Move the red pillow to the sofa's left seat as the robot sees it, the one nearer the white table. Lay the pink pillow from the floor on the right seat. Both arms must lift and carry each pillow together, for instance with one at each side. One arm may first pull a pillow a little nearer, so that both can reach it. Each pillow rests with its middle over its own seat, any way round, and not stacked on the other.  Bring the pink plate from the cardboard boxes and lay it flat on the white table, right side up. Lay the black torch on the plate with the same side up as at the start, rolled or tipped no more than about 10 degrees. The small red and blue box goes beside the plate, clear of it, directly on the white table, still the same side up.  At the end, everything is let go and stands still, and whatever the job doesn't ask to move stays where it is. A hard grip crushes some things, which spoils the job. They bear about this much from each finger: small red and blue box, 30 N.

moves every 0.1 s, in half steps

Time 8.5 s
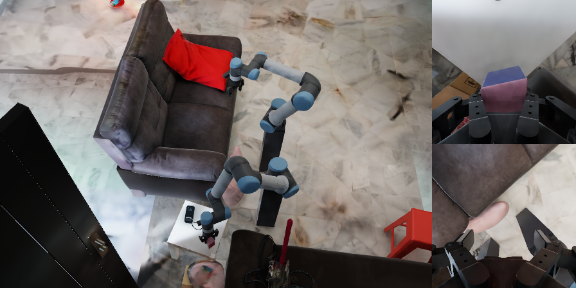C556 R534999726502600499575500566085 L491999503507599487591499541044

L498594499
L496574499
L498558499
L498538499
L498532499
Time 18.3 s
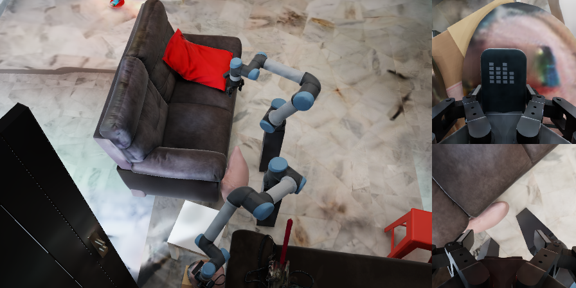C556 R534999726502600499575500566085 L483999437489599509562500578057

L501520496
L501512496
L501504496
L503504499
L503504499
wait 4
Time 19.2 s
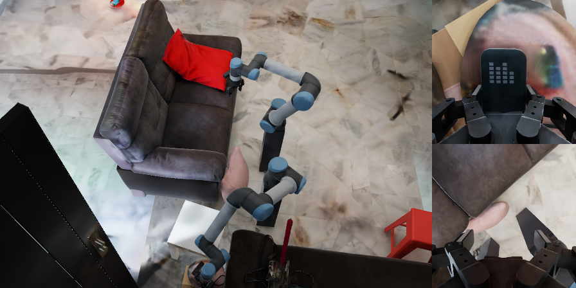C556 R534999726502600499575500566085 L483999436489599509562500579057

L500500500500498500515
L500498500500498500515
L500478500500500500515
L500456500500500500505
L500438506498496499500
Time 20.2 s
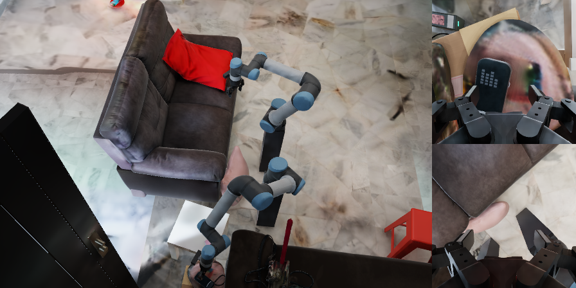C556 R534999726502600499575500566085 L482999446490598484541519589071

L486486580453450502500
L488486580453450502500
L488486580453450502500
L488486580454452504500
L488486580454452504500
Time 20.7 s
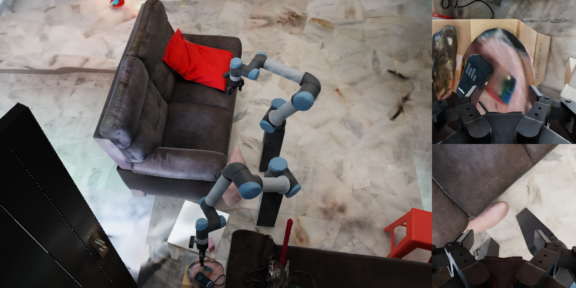C556 R534999726502600499575500566085 L481999464503585448504552585071

L488486580454452504500
L492486569461460502500
L493490559468468502500
L498496533483484501500
L496498518493494502500
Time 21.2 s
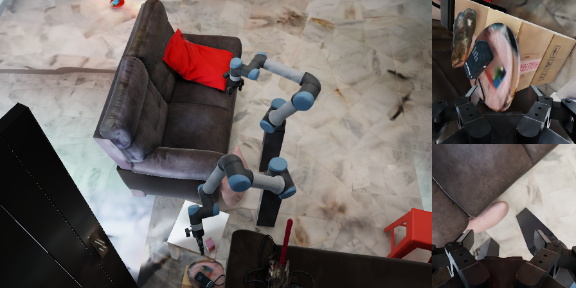C556 R534999726502600499575500566085 L479999476518570430483572568071

L501500504
L501500504
hold
hold
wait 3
L497514501485500495471
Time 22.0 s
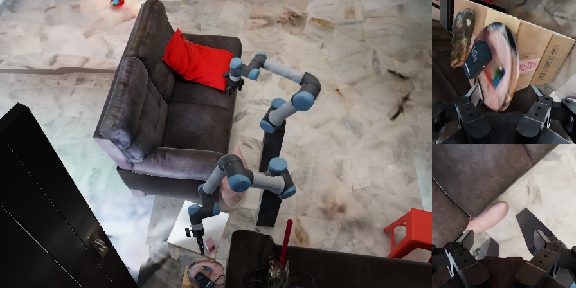C556 R534999726502600499575500566085 L480999477518569430483572567070

L497528503471500493471
L499544504456500488473
L498548506453500489489
L499552504451500488500
L496552505451500488500
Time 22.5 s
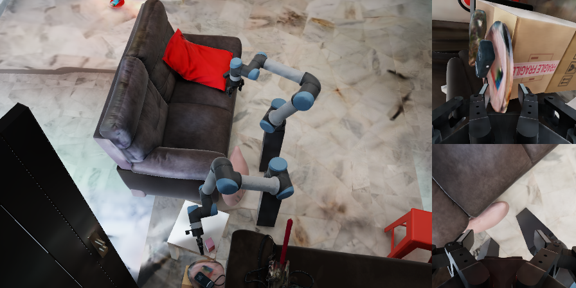C556 R534999726502600499575500566085 L479999477523540411491592539042

L501546490459500489500
L504538476467500491500
L511524461482500496500
L512514456490500499500
L516506451
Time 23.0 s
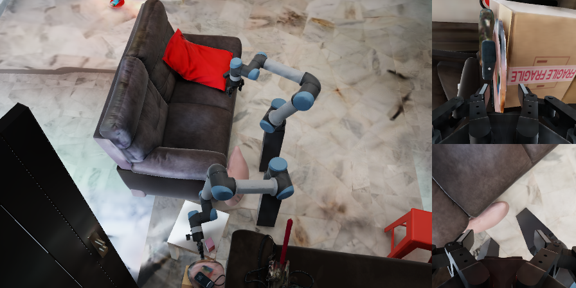C556 R534999726502600499575500566085 L480999472524522405495598521042

L514506450
L515504454
L513504460
L510504476
L506504489
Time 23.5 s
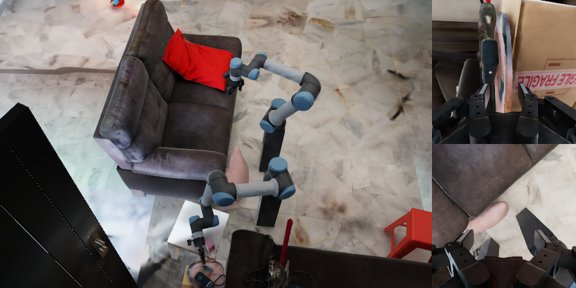C556 R534999726502600499575500566085 L482999463524521405495598521042

L503504497
L503504497
L503504497
L505502497
hold
hold
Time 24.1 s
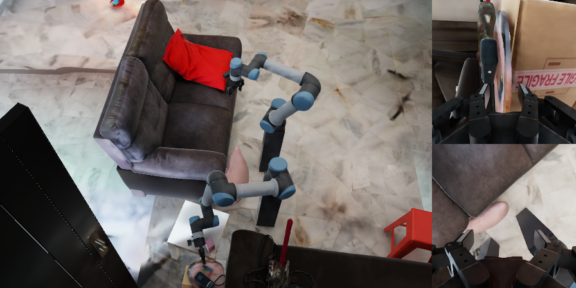C556 R534999726502600499575500566085 L483999463524521405495598521042

hold
hold
L500500500500500500460
L500500500500500500460
L500500500500500500460
L500500500500500500475
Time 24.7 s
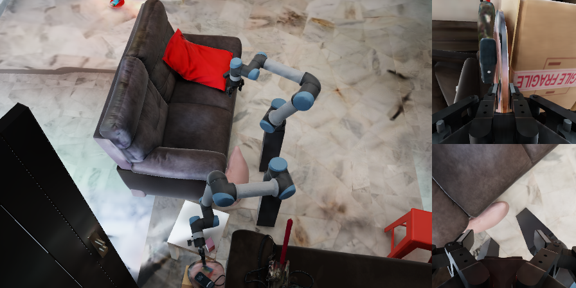C556 R534999726502600499575500566085 L483999463524521405495598520014

L500502500500500500486
L500502500500500500486
L500500500500500500486
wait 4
L499484502500502500490
L498468506500506500490
L497460510500510500490
L496464511500514500490
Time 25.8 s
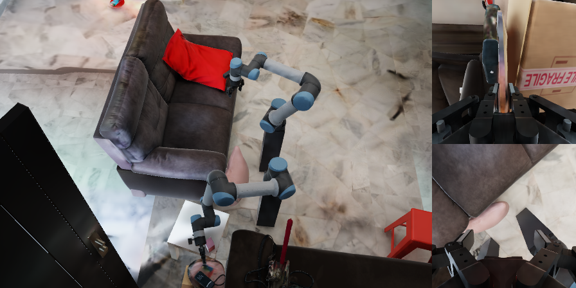C556 R534999726502600499575500566085 L483999463520521404496598521013

L495468515500518500490
L494472517500520500490
L495476522500522500490
L494480523500524500490
L495482528501528498490
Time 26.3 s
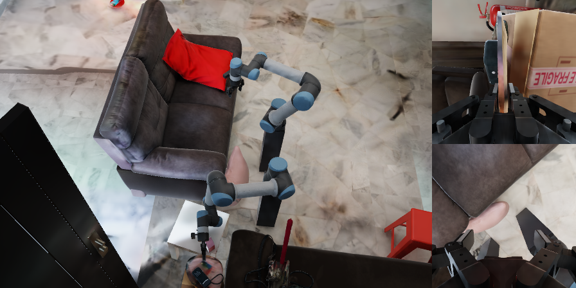C556 R534999726502600499575500566085 L482999467506521402498598521013

L494484530501530498490
L496484532501532498490
L495486534500532500490
L494488538498536499490
L493490540498538499490
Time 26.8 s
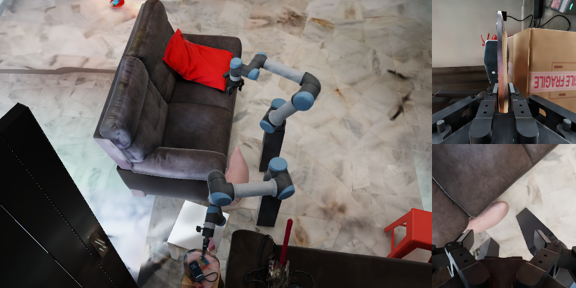C556 R534999726502600499575500566085 L481999474478521405505598521013

L493490548498542499490
L493490553500542500490
L492492571500548500490
L491494585501552498490
L489500604500550500490
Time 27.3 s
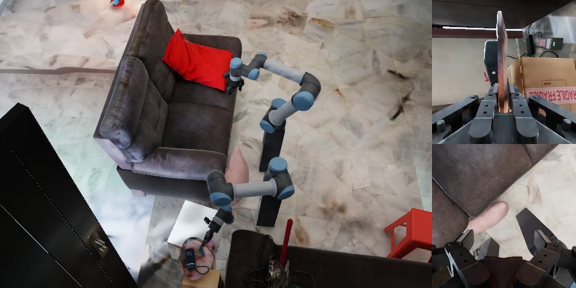C556 R534999726502600499575500566085 L480999489445521419512598517013

L489506612500544500490
L489518616500540500490
L492522613500538500490
L497532611500538500490
L502536610501540498490
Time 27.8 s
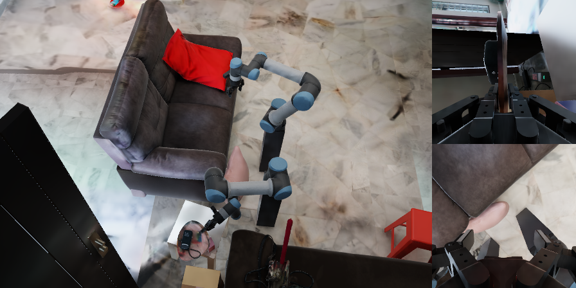C556 R534999726502600499575500566085 L478999515422521441517598513013

L505544607501544496490
L506548603502544494490
L509554595502542494490
L508556591502540494490
L508554572501530496490
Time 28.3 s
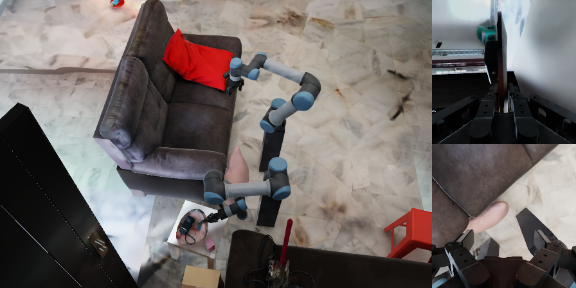C556 R534999726502600499575500566085 L480999537408526470524597508013

L506552559501524496490
L503544537501514498490
L500540527501510498490
L499532515
L501528511501504498490
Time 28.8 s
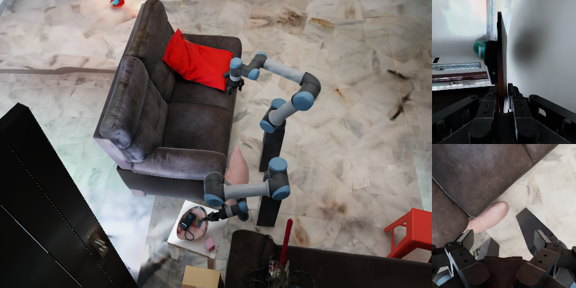C556 R534999726502600499575500566085 L481999544406528479527596506013

L501514504
L499506504
hold
hold
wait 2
L500500500500500500521
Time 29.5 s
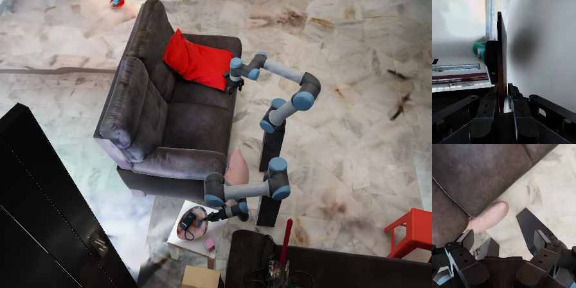C556 R534999726502600499575500566085 L481999544406528480527596506013

L500500500500500500521
L500500500500500500521
L500500500500500500512
hold
hold
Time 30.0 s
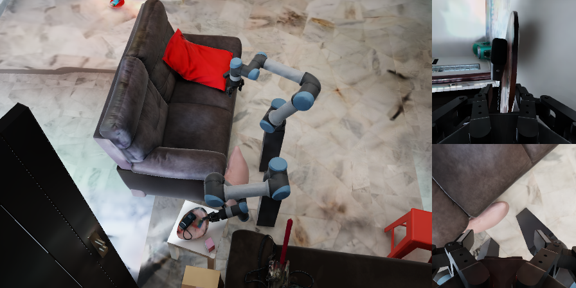C556 R534999726502600499575500566085 L481999544406528480527596506034

hold
hold
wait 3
L500504500504500489500
L502508501506500477500
L504512501507500466500
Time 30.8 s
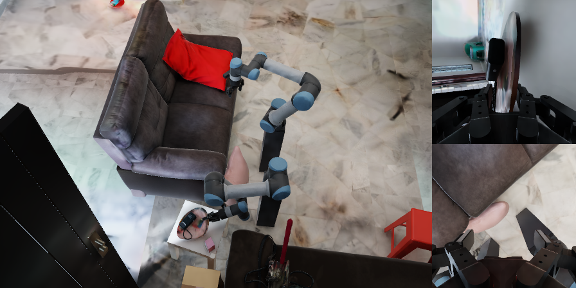C556 R534999726502600499575500566085 L481999545409537481536593508034

L504512499507500465500
L504516499508498463500
L506518500508498463500
L512518502507500465500
L516516501508500469500
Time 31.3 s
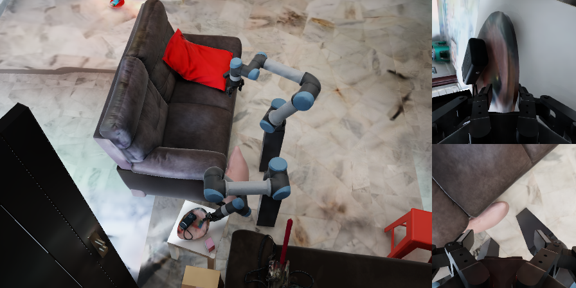C556 R534999726502600499575500566085 L483999545424563484562578513034

L527508502505500478500
L536502506504498489500
L542492507
L540488507501500496500
L534464507501500492500
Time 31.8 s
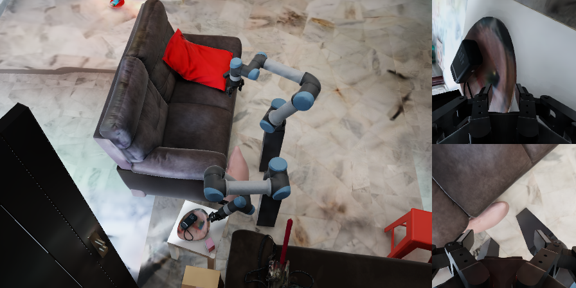C556 R534999726502600499575500566085 L491999547430570485568572515034

L530442506501500490500
L522416505502500488500
L516410503502500488500
L512410502503500490500
L512418502502500492500
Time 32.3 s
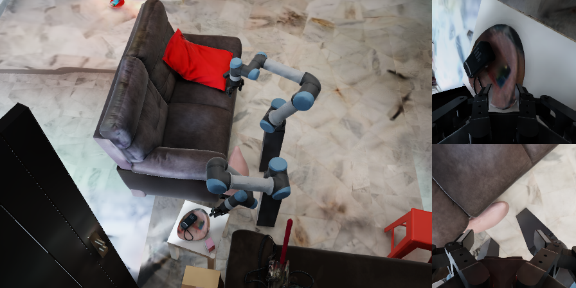C556 R534999726502600499575500566085 L495999548436576486574565516034

L508452501
L504480501
hold
hold
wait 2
R491508533500490500500 L497476528504502493540
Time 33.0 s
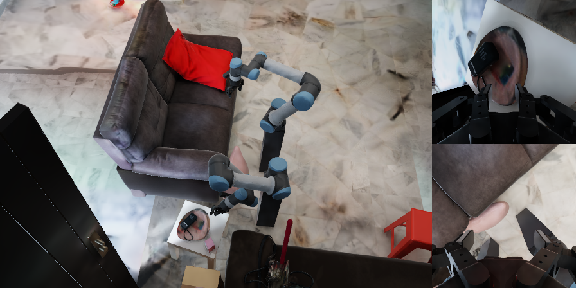C556 R534999726502600499575500566085 L496999548438577487575564516035

R485516565497480501500 L491454558510506489540
R478524598497470501500 L487432592516510484540
R477526608497466503500 L485428603516510484536
R474528618497464503500 L485422609518510483524
R474528618495464503500 L485420609518510483512
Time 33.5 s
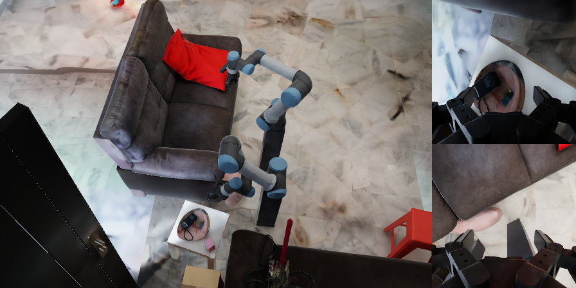C556 R529999749501600497556502583085 L494999569448585500584551517085

R473526615495464503500 L485422609519512481500
R471526613497464503500 L487422611516510482500
R470524610499466504500 L487426611516510482500
R470526610499466502500 L485428615518510485500
R470524610497466501500 L485432617518510485500
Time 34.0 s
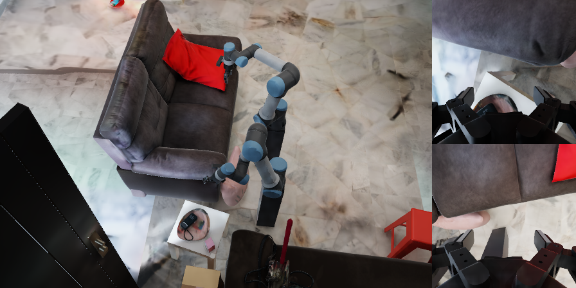C556 R523999774500600495531505595085 L491999594462591516592536516085

R473524609498466499500 L487432618517508487500
R473524609500466500500 L486436620515508486500
R471524608500466500500 L486440620514508488500
R470524610502464501500 L487448624512508489500
R472524611503464499500 L489452625511508491500
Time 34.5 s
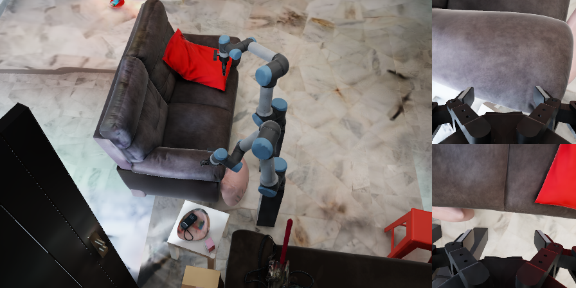C556 R516999799502600495503505600085 L488999622473592528596525514085

R474526611503464497500 L491458630509508492500
R473526613503464497500 L491460630509506492500
R476524612503464497500 L492464632509506492500
R477522610505464497500 L491466630509506492500
R478522606506464496500 L493470630509506492500
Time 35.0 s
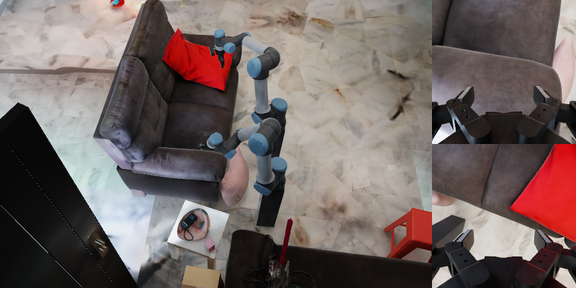C556 R510999824505600499474503597085 L486999651480591536598518510085

R478522606506464496500 L493470630509506492500
R478522604506464496500 L494474633509506492500
R476522604506466496500 L496476633509506492500
R473522601508466494500 L496478633508506494500
R474522599508466494500 L497478632508506494500
